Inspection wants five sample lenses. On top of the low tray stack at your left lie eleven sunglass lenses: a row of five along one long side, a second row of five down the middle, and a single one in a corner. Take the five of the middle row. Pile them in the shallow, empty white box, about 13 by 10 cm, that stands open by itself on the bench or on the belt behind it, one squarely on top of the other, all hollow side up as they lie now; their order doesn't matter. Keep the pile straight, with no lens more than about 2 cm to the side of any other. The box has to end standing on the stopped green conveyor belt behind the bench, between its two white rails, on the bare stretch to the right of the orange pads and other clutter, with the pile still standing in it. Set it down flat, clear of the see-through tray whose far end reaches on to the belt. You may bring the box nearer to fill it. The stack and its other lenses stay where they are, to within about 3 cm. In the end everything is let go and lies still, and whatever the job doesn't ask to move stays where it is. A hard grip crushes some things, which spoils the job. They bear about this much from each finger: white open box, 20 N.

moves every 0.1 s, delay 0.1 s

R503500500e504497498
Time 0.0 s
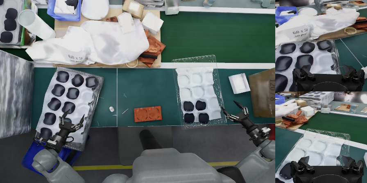C584 R654738250465556575591503541090e627718125 L430737239523563575595503468089e463713116

R512500499499500498500e515489493
R523500498497500497500e530477486
R532500499496500496500e544463482
R539501501495500494500e554450483
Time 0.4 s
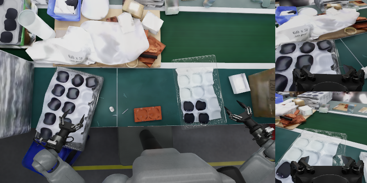C584 R660737251466557575592501540090e634711123 L430737239523563575595503468089e463713116

R542503504493501494500e561439488
R542505510491501495500e565430498
R540509515490501495500e566425511
R536514521489501496500e562425524
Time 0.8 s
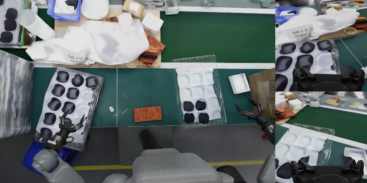C584 R677736256473564572593498537090e657688120 L430737239523563575595503468089e463713116

R530522523488502497500e555430536
R524529525488503496500e547438545
R517535523488503497500e538448550
R511538519489503498500e529460551
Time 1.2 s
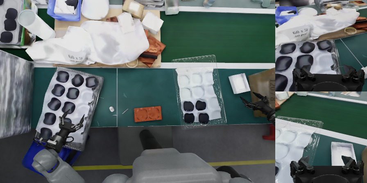C584 R690744266480574564595499531090e676663134 L430737239523563575595503468089e463713116

R508537515490503498500e521472547
R504531509492502498500e514482537
R501520505495501499500e508490524
R500510501e503496510
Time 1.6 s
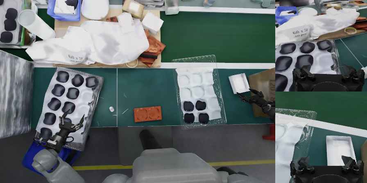C584 R693756272485581556596500526090e684652150 L430737239523563575595503468089e463713116

R501504500
hold
hold
hold
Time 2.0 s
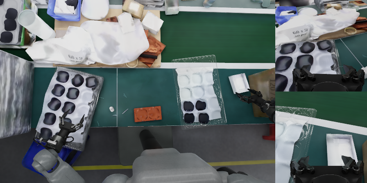C584 R693758272485582555596500526090e685651152 L430737239523563575595503468089e463713116

R501505502500500500460
R502509505500500500460
R502511506500499500460 Le492489491
R501511507500499499464 Le490486489
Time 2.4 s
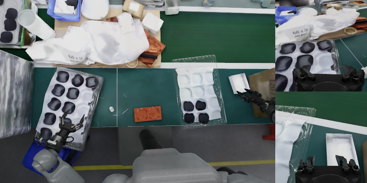C584 R693760273485582555596500527054e685651154 L430737240523562575595503469089e463713115

R501512506499500500475 L500502498
R501511506500500500488
R502511507
R501512506 Le492487491
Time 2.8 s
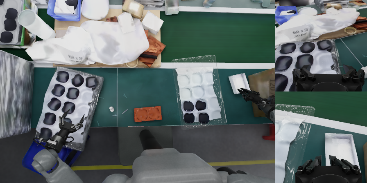C584 R694764276485582556596500527024e686651159 L430737239523563574595503468089e461710113

R501511506 Le491485490
R502511506499499500500 L500502498
R500517510
R497522514
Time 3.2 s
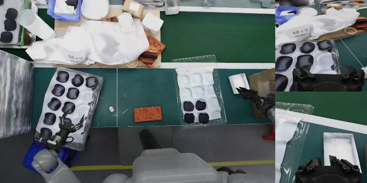C584 R694769279485582556596500527024e687651166 L430737239523563574595503468089e460707111

R494525513
R494524513 Le494491494
R496519510 Le494490494
R497516507
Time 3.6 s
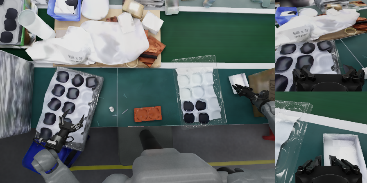C584 R693777285484582556596500527024e687651178 L430737240523562575595503468089e459706110

R499509503499499500482
R499504500499499500482
R500501500500500500489
hold
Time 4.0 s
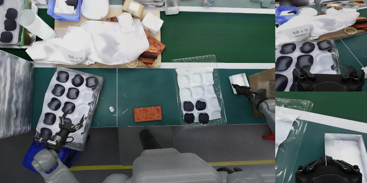C584 R692780286484582555596500528004e686651183 L430737239523563575595503468089e458705110

hold
hold
hold
R500499499501500497500
R501497499501500494500
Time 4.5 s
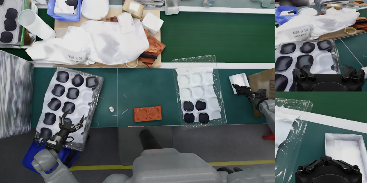C584 R692780286485582555596499528003e686651182 L430737239523563575595503468089e458705110

R500488499501500496500
R499481500
R500478503 Le496493496
R500481504 Le495491495
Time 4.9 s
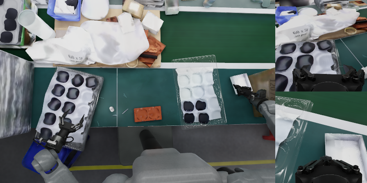C584 R692776285489583555596494528002e687651177 L430737240523562575595503468089e458705109

R500485503
R499487503
R499489502
R499491503
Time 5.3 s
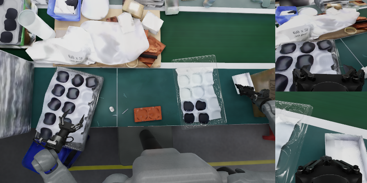C584 R693772285489582555596494528002e687651173 L430737239523563574595503468089e457703108

R500492502
R499492502 Le494491495
R499492502 Le494490495
R499493502 L500502499
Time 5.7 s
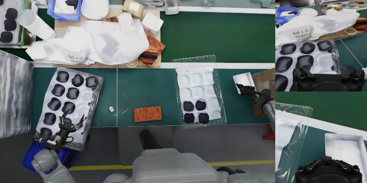C584 R693769285489582556596494528002e687651171 L430737240523562575595503468089e456701108

R499495502
R499496502
R499497502
R499497502
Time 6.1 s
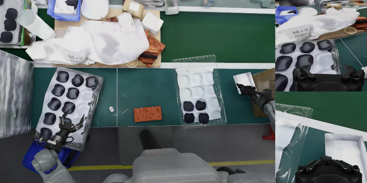C584 R693769285489582556596495528002e687651170 L430737239523563575595503468089e455701107

R499498502
R499498502
R500498502
hold
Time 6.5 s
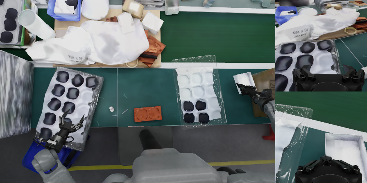C584 R692768286488582556596495528002e687651170 L430737240523562575595503468089e455700107

hold
hold
hold
R507499488500499501521
R514498477499498502521
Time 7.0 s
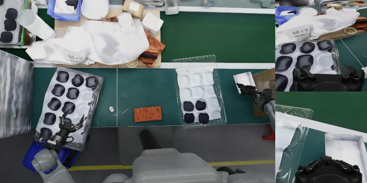C584 R692768285487582556596495529005e687651170 L430737240523562575595503468089e455700107

R515510486499500502515
R507522502499500502500
R498526508
R496523510
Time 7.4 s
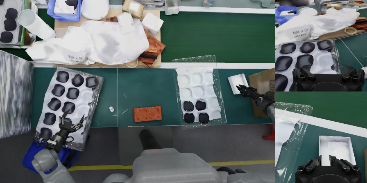C584 R695772283484581556595498530023e687651172 L430737240523562575595503468089e455700107

R497518508499499501500
R497515505
R500510500498500500483
R499505498498500500483
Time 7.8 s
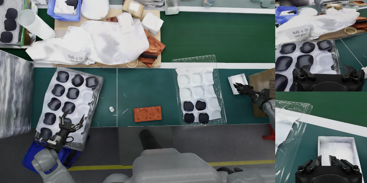C584 R694777287482581555595500531020e687651182 L430737240523562575595503468089e455700107

R500502498499500500489
R501502499
hold
R500502499500500500505
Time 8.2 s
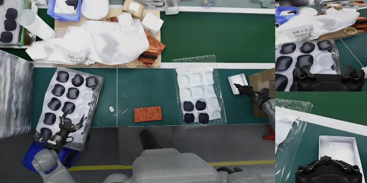C584 R694778287482582554595500531000e686651183 L430737240523562575595503468089e455700107

R500501499500500500505
R500501499500500500505
R500498499501500497505
R500496500502500494505
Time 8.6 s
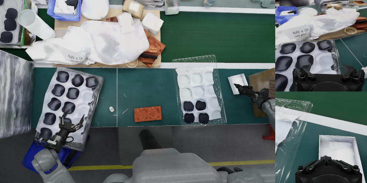C584 R695778286483582554595499531000e686651182 L430737240523562575595503468089e455700107

R498472501502500497505
R498451502501500500505
R501460507503501501505
R501482506503501501505
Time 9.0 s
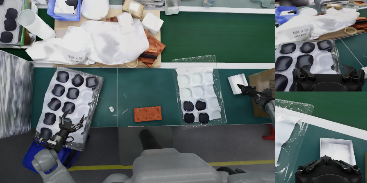C584 R694768285487583554595495531000e687651172 L430737240523562575595503468089e455700107

R500497500501500500505
R499498501501500500505
R499498502500500500505
R499498502
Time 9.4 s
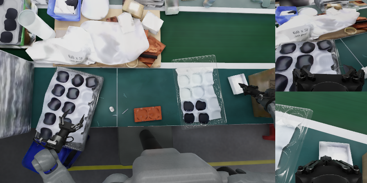C584 R695766286487582555595495531001e687652170 L430737240523562575595503468089e455700107

R499499502
hold
hold
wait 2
R499504485500500501522
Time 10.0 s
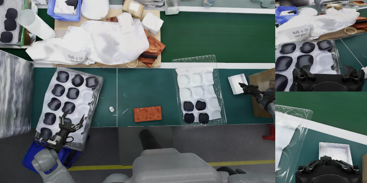C584 R694766286487582556595495531001e687652169 L430737240523562575595503468089e455700107

R497508471500500502522
R497520478499501502515
R495528494498501502500
R494527506
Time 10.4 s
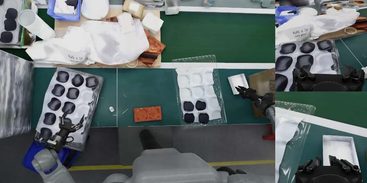C584 R693770280485581556595497530023e687652167 L430737240523562575595503468089e455700107

R496523510499499501500
R498519508
R499516505498499500500
R500509502498500500483
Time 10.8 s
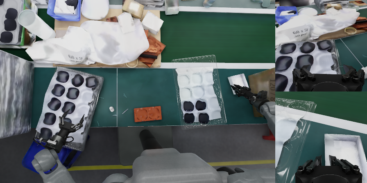C584 R691778284483581555595499531023e687651178 L430737240523562575595503468089e455700107

R501504500499500500483
R501502499500500500489
R502501498
R502501498
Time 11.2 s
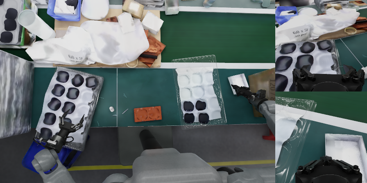C584 R690780285482582555595500531003e687651181 L430737240523562575595503468089e455700107

R502501498
R502501498
R502499499500500497500
R502497499501500494500
R499474500501500497500
R497451501
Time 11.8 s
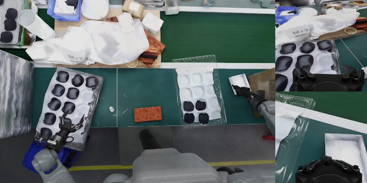C584 R691779283487583554595495532003e687651178 L430737240523562575595503468089e455700107

R500458508504502501500
R500481508504502501500
R498497501
R498498502
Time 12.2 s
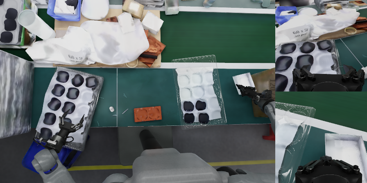C584 R691768284487582555595495530002e687652168 L430737240523562575595503468089e455700107

R498498502
R498498502
R499498502
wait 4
R486495499500498500500
R471491498500497500500
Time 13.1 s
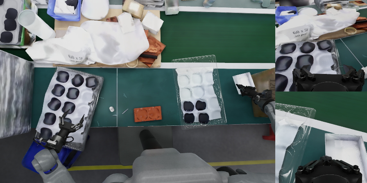C584 R690767284486582555595495531002e687652167 L430737240523562575595503468089e455700107

R471490499
R471492498501494500500
R468494497500491500500
R464495497500491501500
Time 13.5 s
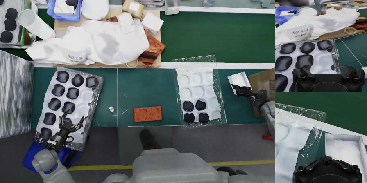C584 R679764283483582555593495537002e687653164 L430737239523562575595503468089e455700107

R464496497500490501500
R464498495500490500500
R465499496500490500500
R463500496500490500500
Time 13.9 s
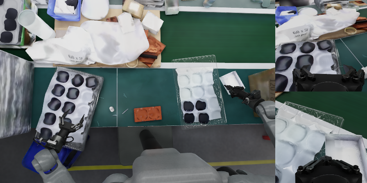C584 R664762281475582552587495549002e687653163 L430737239523563575595503468089e455700107

R462500497500490500500
R462500497500490500500
R462501496500490500500
R461501496499489501500
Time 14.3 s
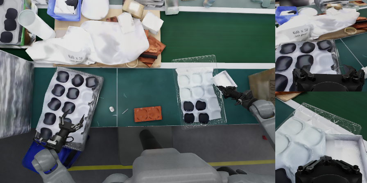C584 R650762280468582548579495561002e687652166 L430737239523563575595503468089e455700107

R462502496499489501500
R463502496500490500500
R462502495499490500500
R462501495499490500500
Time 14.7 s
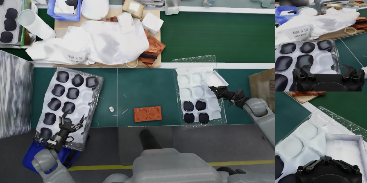C584 R635762278461582543570496571002e687652171 L430737239523563575595503468089e455700107

R462501496500489500500
R462502495500489500500
R463502495499490500500
R462502495499490500500
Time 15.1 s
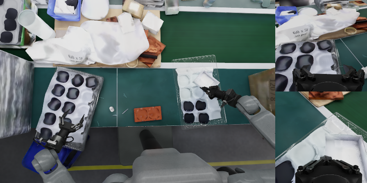C584 R621762277456582537559496580002e687651178 L430737239523563575595503468089e455700107

R461502495500489500500
R462502494500489500500
R462502495499489500500
R462501495499489500500
